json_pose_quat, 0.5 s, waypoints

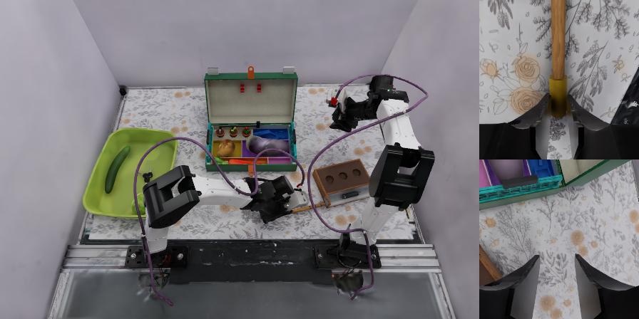R 416 -283 190, 40 66 -64, 92 -27 30, 38. L 137 -77 17, 10 -44 -89, -97 -25 1, 17. Camera -209 11 972, 51 3 -86, 1 -100 -3
{"right": {"position": [0.416, -0.283, 0.190], "rotation": [0.129, -0.685, -0.592, -0.404], "gripper": 0.038}, "left": {"position": [0.137, -0.077, 0.017], "rotation": [0.148, 0.769, -0.595, 0.182], "gripper": 0.017}}

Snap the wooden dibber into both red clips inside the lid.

{"right": {"position": [0.416, -0.284, 0.190], "rotation": [0.129, -0.684, -0.593, -0.404]}, "left": {"position": [0.137, -0.079, 0.017], "rotation": [0.151, 0.768, -0.594, 0.185], "gripper": 0.030}}
